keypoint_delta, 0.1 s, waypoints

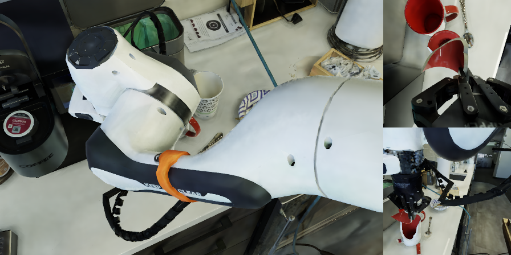R -93 695 395, 9 98 16, 58 8 -81, 7. Camera 869, 0 85 52, 100 0 0

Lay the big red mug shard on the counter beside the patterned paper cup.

R530481530504500496496499508
